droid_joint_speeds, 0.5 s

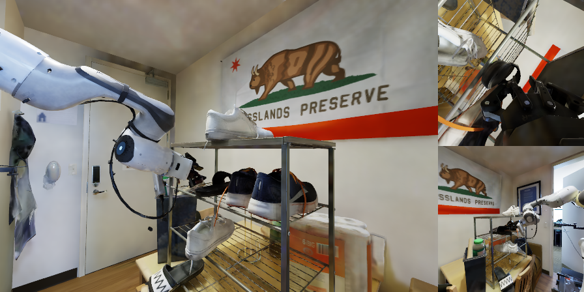R joints 20 -5 -12 -121 131 167 -78, 678 76 501, 91 31 -28, 5 58 82, 41. Camera 264 -516 594, 65 76 3, 76 -65 2

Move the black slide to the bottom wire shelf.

[0.00, 0.00, 0.00, 0.00, 0.00, 0.00, 0.00, 0.54]
